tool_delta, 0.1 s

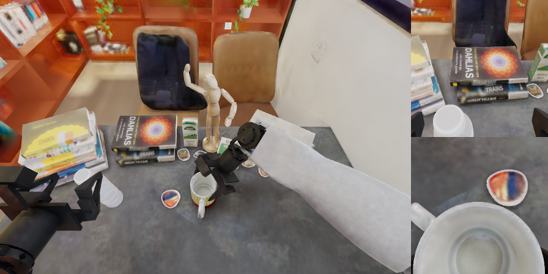R 1 527 211, -60 72 -34, -49 0 87, 87. L -258 347 152, 1 36 93, 100 -2 -1, 89. Camera 606, 1 80 60, 100 -1 0

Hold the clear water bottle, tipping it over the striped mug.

R500500498501500501503
